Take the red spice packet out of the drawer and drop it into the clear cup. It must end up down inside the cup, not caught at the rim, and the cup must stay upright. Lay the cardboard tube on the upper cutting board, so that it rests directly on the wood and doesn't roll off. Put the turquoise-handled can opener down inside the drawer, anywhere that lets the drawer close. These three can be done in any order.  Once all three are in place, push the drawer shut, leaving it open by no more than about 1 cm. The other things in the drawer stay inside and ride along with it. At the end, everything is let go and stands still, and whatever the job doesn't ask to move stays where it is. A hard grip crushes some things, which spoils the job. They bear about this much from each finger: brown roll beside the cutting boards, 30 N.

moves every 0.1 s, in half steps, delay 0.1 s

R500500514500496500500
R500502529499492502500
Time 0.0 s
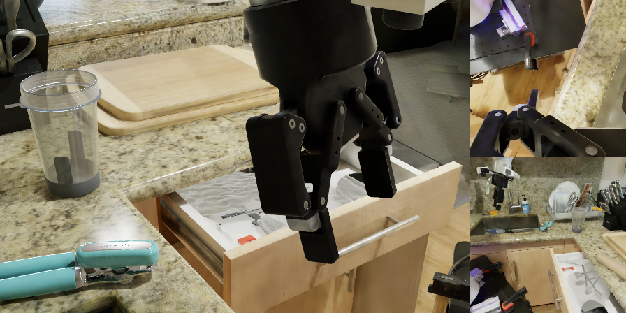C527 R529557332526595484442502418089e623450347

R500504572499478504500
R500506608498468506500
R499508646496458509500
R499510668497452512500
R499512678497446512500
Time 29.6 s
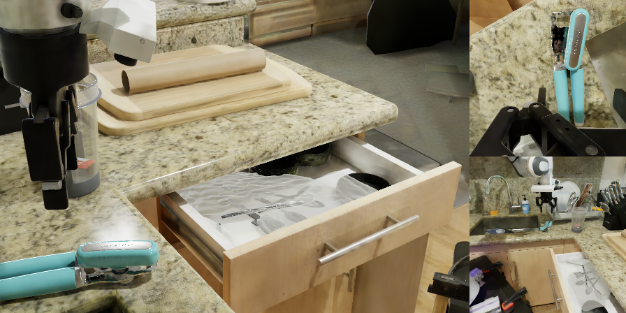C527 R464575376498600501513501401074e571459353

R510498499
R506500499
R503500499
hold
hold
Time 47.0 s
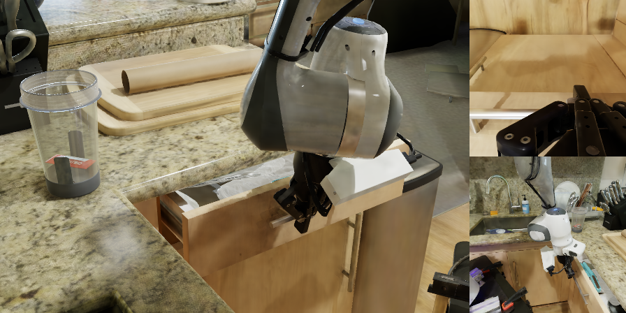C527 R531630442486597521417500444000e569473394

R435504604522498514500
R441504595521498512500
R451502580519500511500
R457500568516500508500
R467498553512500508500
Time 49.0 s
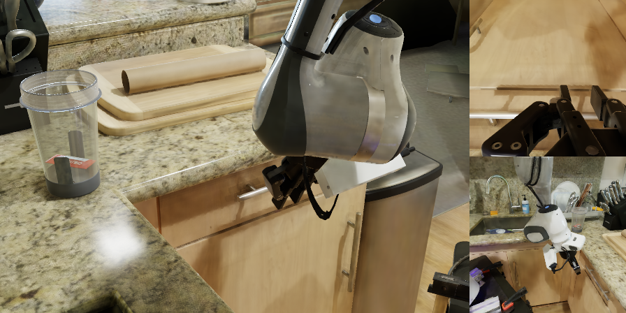C527 R527620447476591535417500444034e577472400

R544472455492502494540e521450440
R537484467492502494540
R529492471493502496532
R524494475493500496523
R521494476492500497515
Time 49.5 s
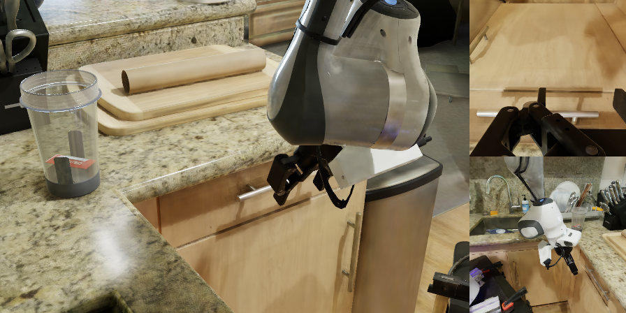C527 R531616443478592534417500444078e579467394

R523494477494500498506
R518492481
R513494487
R507496493
hold
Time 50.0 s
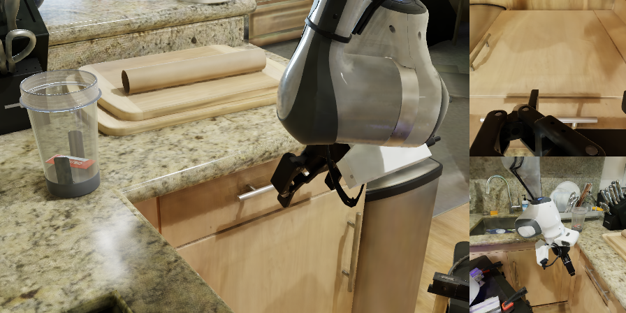C527 R533616440479593531417500444088e580465391

hold
R498502503
R498504503
R498504503
R498504503
R497504501
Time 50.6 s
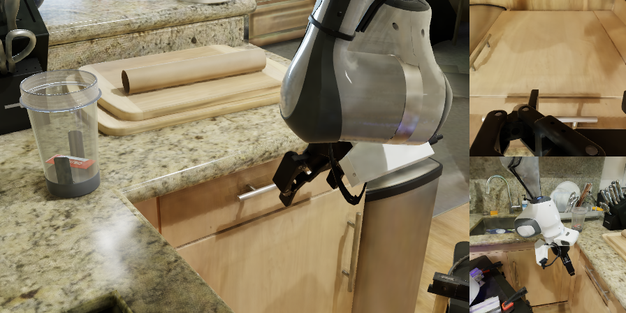C527 R534615440479593531417500444088e581464391

R497504501
R496504499
R496504499
R497504501
R497504501
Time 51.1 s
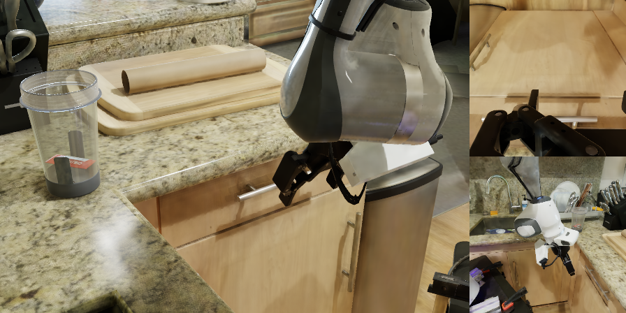C527 R534615440478593531417500444088e581464391

R499504502
R498504503
R498502503
R497500505
R498500503
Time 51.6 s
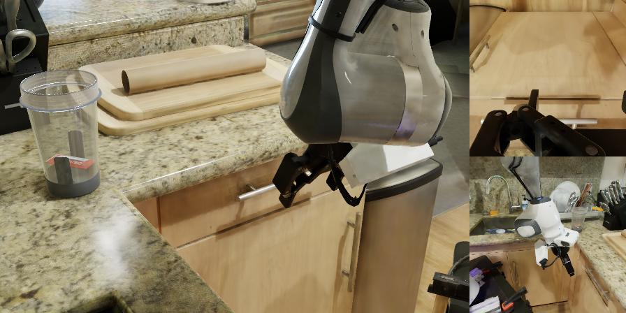C527 R534616440479593531417499444088e581464391

hold
hold
hold
hold
hold
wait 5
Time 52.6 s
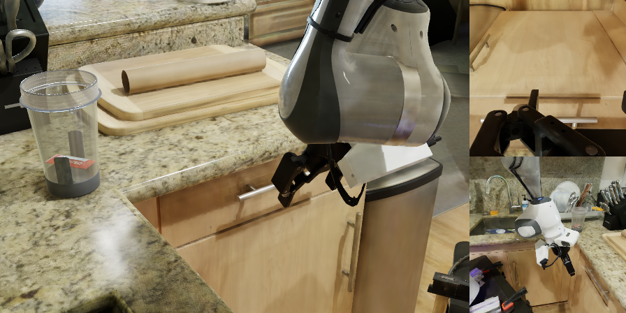C527 R533616440478593531417499444088e581465391

hold
hold
hold
hold
hold
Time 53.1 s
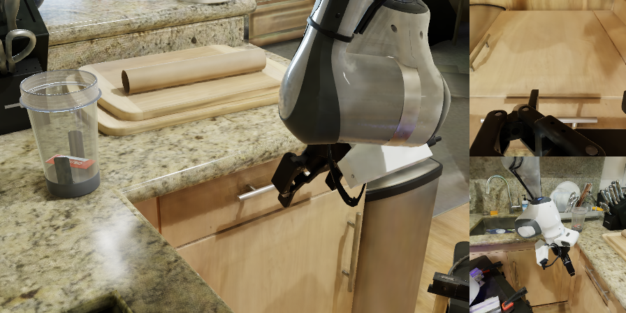C527 R533616440478593531417499444088e581465392

done
